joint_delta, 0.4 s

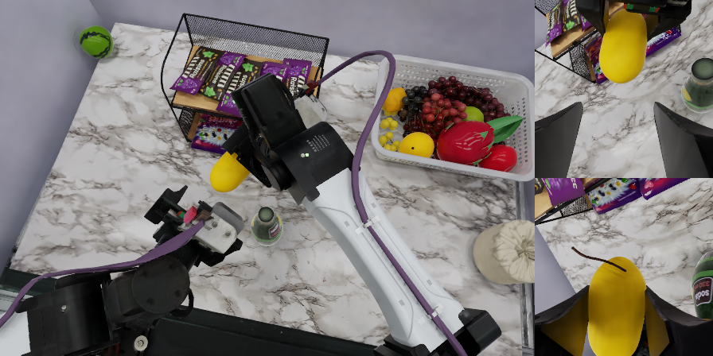R joints 45 118 122 -60 5 71, 363 60 218, 45 32 -83, -37 -78 -50, 50. L joints -62 62 52 -19 -44 5, 254 102 249, 91 -21 -34, -35 -84 -41, 74. Camera 134 -29 779, 32 7 -94, 18 -98 -1

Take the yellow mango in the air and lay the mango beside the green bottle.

R501500500500500500480 L546529501555579539501
